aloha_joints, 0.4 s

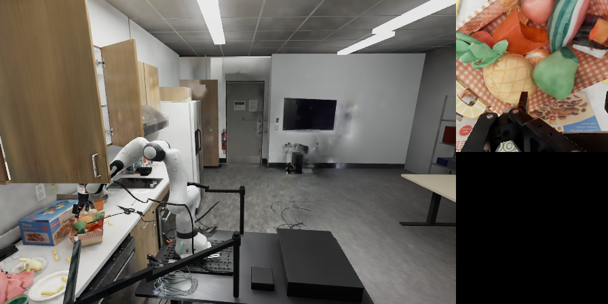R joints -14 13 16 -118 -9 147 8, 659 13 175, 30 -1 -95, 0 100 -1, 82. Camera -377 1211 887, 9 -97 -23, -100 -10 0
[-0.253, 0.229, 0.280, -2.052, -0.161, 2.571, 0.142, 0.93]

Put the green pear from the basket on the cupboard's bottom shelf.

[-0.245, 0.331, 0.265, -2.036, -0.220, 2.655, 0.182, 0.94]
